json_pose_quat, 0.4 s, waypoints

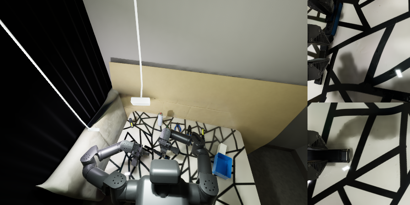R 337 -53 51, -2 -5 -100, -90 44 0, 21. L 333 120 93, 23 -40 -89, 38 88 -30, 28. Camera -68 44 1286, 66 2 -75, 3 -100 0
{"right": {"position": [0.337, -0.053, 0.051], "rotation": [0.023, 0.531, -0.847, 0.015], "gripper": 0.021}, "left": {"position": [0.333, 0.120, 0.093], "rotation": [0.155, 0.170, 0.956, -0.183], "gripper": 0.028}}

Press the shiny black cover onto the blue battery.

{"right": {"position": [0.335, -0.052, 0.042], "rotation": [0.024, 0.532, -0.846, 0.012], "gripper": 0.014}, "left": {"position": [0.333, 0.121, 0.093]}}
